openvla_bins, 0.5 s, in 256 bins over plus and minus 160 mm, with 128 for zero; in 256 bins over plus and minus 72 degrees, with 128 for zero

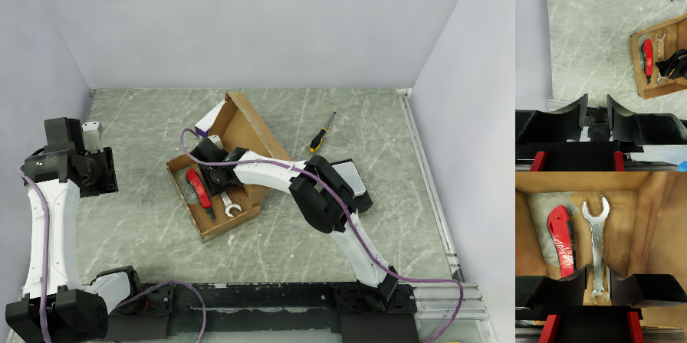R -112 44 1070, -25 6 97, 88 -39 25, 35. L -361 39 842, -10 3 99, 98 -17 11, 40. Camera 958, 1 -52 -85

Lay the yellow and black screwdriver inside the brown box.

131 92 71 129 128 129 139 128 128 128 128 128 128 115
